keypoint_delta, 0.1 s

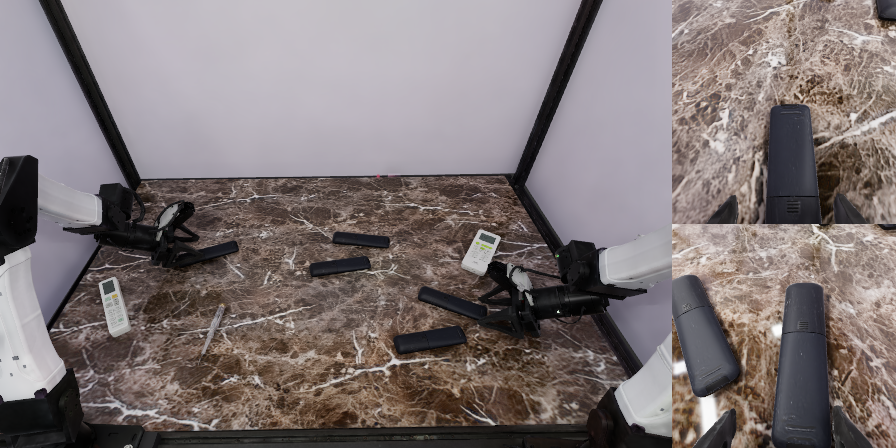R 295 635 430, -79 57 23, 34 9 94, 57. L -333 628 606, 75 58 32, 38 2 -92, 57. Camera 663, 0 68 74, 100 1 0

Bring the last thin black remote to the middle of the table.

R492460517500502494497494505 L502519499502499494498503502
